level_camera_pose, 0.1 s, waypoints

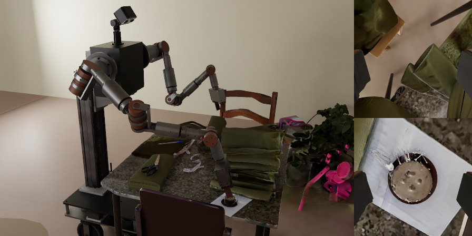R 235 828 1337, 32 95 -5, -18 1 -98, 72. L 297 746 2224, 26 96 -8, 33 -17 -93, 72. Camera 900, 0 34 94, 100 0 0
R559707584532595495482501402072 L574687806526596492533483407072

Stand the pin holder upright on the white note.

R558706584533594495483501402072 L574686806526596492533483407072
